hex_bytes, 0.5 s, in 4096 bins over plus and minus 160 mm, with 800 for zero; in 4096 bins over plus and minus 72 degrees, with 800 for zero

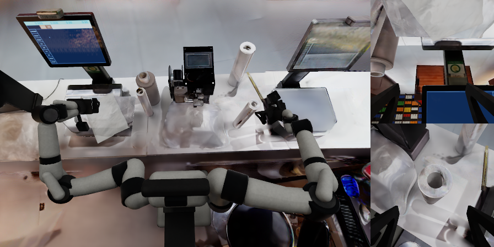R 385 859 394, -35 75 57, 85 0 52, 85. L -461 803 401, -1 82 57, -100 0 -2, 81. Camera 1208, -1 94 35, 100 1 0

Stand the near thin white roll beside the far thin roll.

7C78289997FE8007FE0038008008008008008001A2
